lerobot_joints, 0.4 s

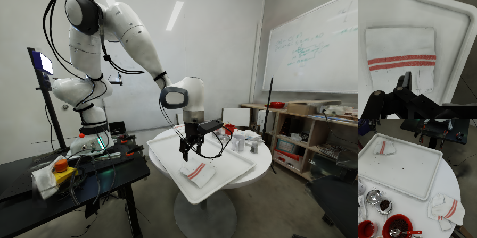R joints -65 27 15 -124 -22 148 -134, 352 -425 147, -7 -4 -100, -97 -21 8, 89. Camera 55 -798 465, 51 81 -27, 84 -54 -5
{"j1.pos": -64.7, "j2.pos": 27.3, "j3.pos": 14.7, "j4.pos": -124.4, "j5.pos": -21.6, "j6.pos": 148.5, "j7.pos": -133.9, "grip.pos": 100}

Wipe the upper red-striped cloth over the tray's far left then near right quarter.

{"j1.pos": -65.6, "j2.pos": 25.5, "j3.pos": 15.9, "j4.pos": -126.5, "j5.pos": -18.9, "j6.pos": 147.7, "j7.pos": -136.5, "grip.pos": 100}
